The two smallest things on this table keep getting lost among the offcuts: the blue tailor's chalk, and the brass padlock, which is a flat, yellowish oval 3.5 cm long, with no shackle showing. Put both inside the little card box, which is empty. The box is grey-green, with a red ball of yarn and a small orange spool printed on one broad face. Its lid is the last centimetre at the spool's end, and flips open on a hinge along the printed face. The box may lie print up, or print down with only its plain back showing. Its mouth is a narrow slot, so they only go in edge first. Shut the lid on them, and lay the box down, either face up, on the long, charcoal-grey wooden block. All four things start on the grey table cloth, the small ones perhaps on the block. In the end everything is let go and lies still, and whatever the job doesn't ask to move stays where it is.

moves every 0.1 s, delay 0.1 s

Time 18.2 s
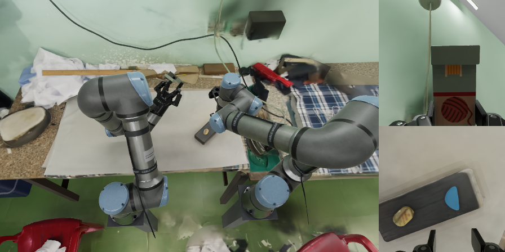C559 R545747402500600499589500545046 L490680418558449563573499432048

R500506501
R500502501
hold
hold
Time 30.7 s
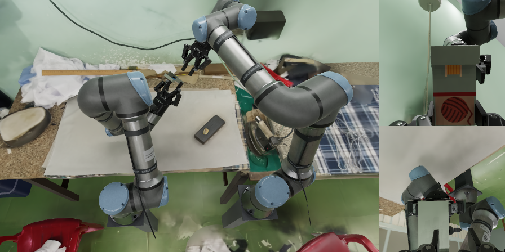C559 R503674417453572449573500432038 L490680418558448563573500432048

R553590483531502473500
R545593474530502474500
R534594463528502476500
R525594456526501478500
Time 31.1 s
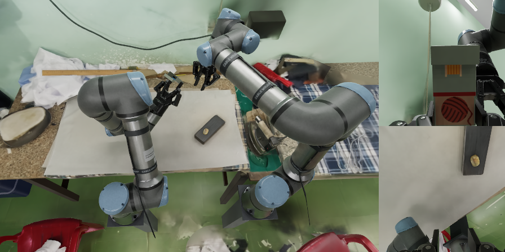C559 R516700410475593473572499431038 L490680418558448563573500432048

R516592448523501480500
R509590443521501482500
R503588441519501484500
R499586441517501486500
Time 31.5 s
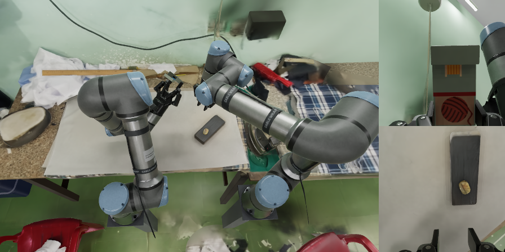C559 R518722397491599490571499430038 L490680418558448563573500432048

R499582452513501489500
R500578464510501492500
R502565478507500495500
R503553489504500497500
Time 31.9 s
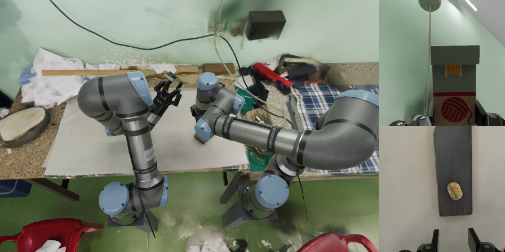C559 R517739388498600498571500429038 L490680418558448563573500432048

R503536495
R502522498
R502512499
R501506499
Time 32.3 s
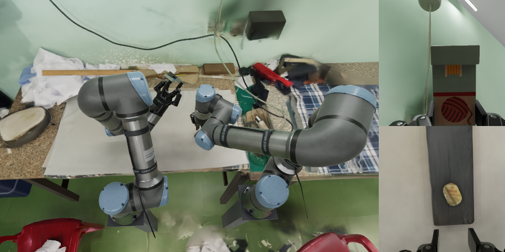C559 R518747387500600500571500429038 L490680418558448563573500432048

R501502499
hold
hold
R500497500
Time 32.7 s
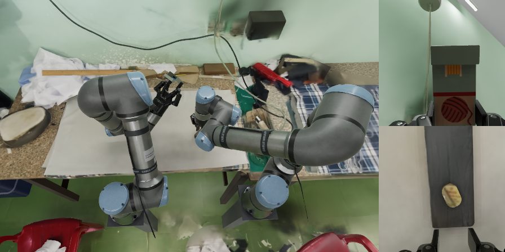C559 R518748387500600500571500430038 L490680418558448563573500432048

R499497500
R500498500
R499498501
R499498501
hold
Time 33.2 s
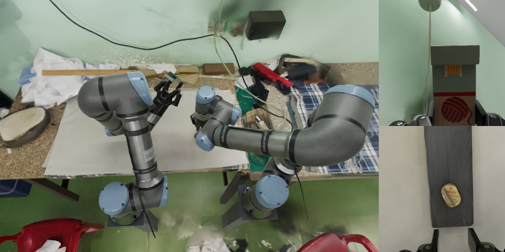C559 R518748387500600500571500430038 L490680418558448563573500432048

hold
hold
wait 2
R503504502500495500500
R506507505500490500500
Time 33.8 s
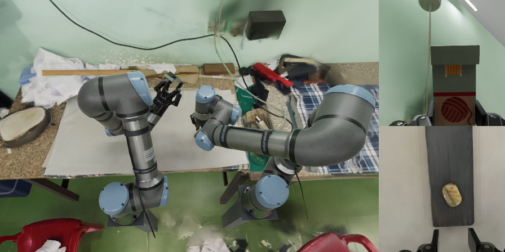C559 R518747387500600500572500430038 L490680418558448563573500432048

R513514510500478500500
R519521514500468500500
R520526514500466500500
R520529513500468499500
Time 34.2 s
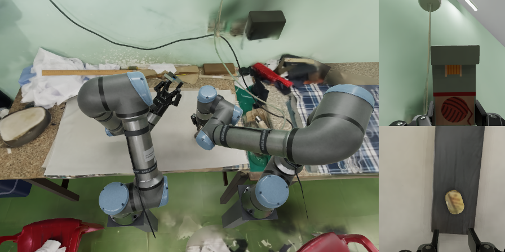C559 R521751389499600500583501445038 L490680418558448563573500432048

R515528509500477499500
R510525506500485499500
R506519503500492500500
R504515502500496500500
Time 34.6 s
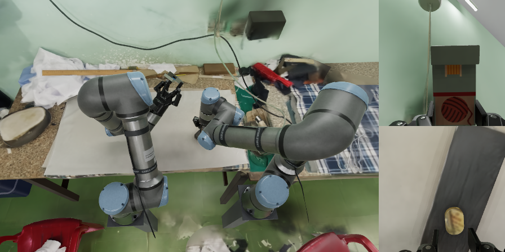C559 R524757392500600500592500461038 L490680418558448563573500432048

R502510501
R501506500
R501504499500499500461
R501503499500500500461
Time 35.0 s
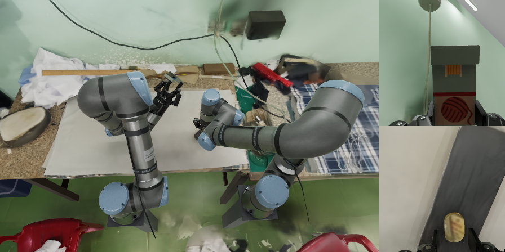C559 R524759392499600500593501462038 L490680418558448563573500432048

R501502499500500500461
hold
R501501499500500499470
R501501499500500499477
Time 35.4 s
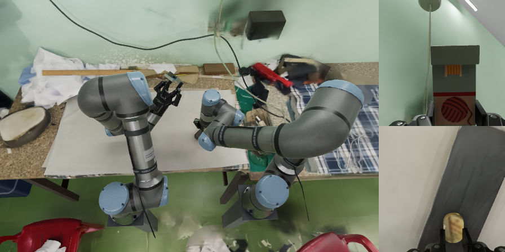C559 R525759392499600500593501463023 L490680418558448563573500432048

R501501499500500499477
R501494499500500499477
R501487499
R500470502498500500490
R498452506498501501490
R497435516494504503490
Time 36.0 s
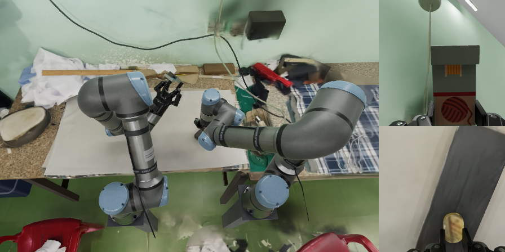C559 R525755392500600499593500463023 L490680418558448563573500432048

R496423525490506504490
R493412535486509506490
R490405541482511508490
R486400543478512510490
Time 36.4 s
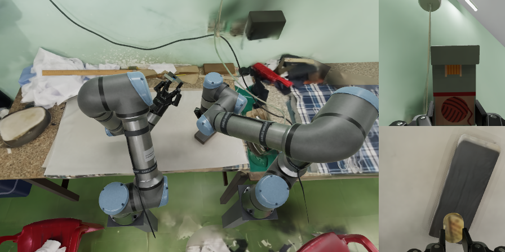C559 R523737398496599491591500457023 L490680418558448563573500432048

R482398543476512512490
R477396540474512514490
R473395536473512515490
R467394531472512517490
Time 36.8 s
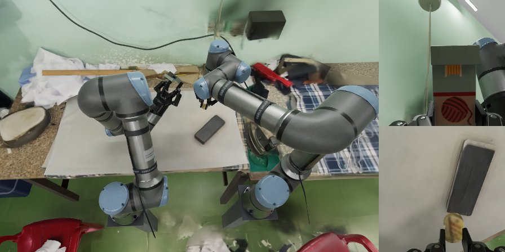C559 R519713408483595472586500449023 L490680418558448563573500432048

R463394526471512518490
R457394520471512519490
R453395515470511520490
R449396509470510521490
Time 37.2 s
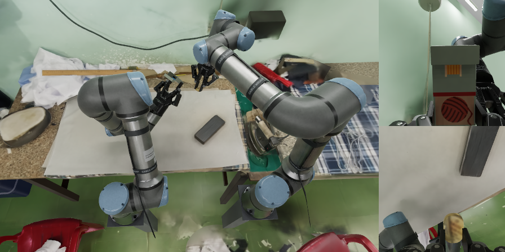C559 R508685415463579451580500440023 L490680418558448563573500432048

R446397505470510522490
R444409497472509521490
R443420490474508520490
R446448480481506515490
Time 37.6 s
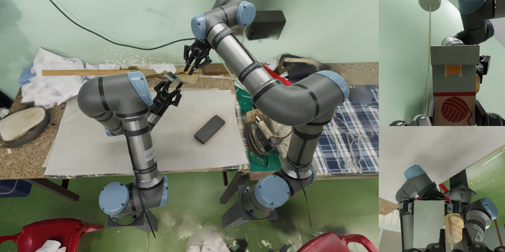C559 R496665416448560439576499435023 L490680418558448563573500432048

R450472472486504511490
R459491471492502507490
R468502472495501504490
R479503479498501502490
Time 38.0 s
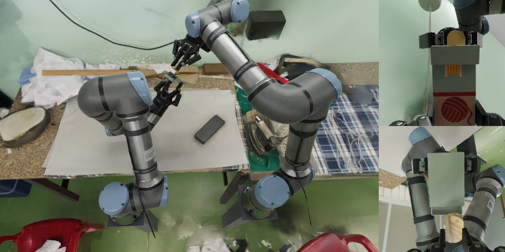C559 R484659410441548435573499432023 L490680418558448563573500432048

R488502486
R494501492
R497499495
R499498497
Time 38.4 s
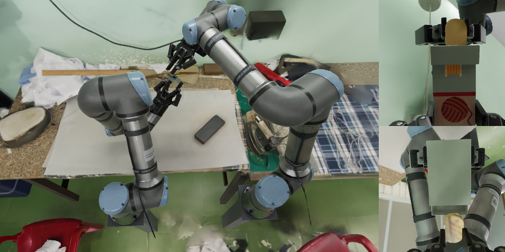C559 R482660407440547435573499432023 L490680418558448563573500432048

R499498498
R500498498
hold
hold
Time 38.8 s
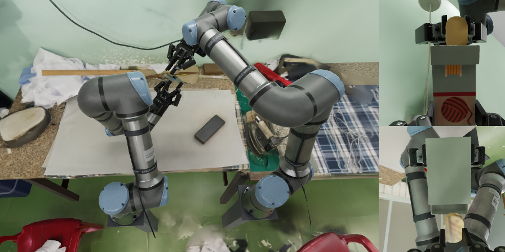C559 R481659407440547435573499432023 L490680418558448563573500432048

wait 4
R501502501
R502504502500499501490
R504509504
R505513505
